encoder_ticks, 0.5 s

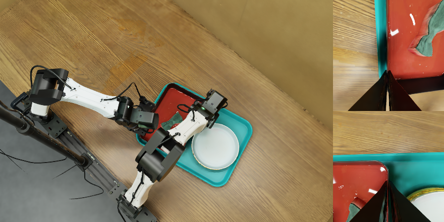R joints 4 118 78 -32 -11 -7, 451 -191 41, 32 20 -92, 25 -96 -12, 3. L joints -55 113 73 -41 -8 -71, 240 -60 46, 21 -7 -98, 26 -96 13, 3. Camera 67 -370 1301, 22 22 -95, 70 -71 0
2090,3391,2938,1686,1928,1972,3,1421,3330,2880,1585,1957,1235,3

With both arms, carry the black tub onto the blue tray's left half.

2100,3426,2933,1688,1911,1973,22,1425,3344,2870,1586,1966,1215,22
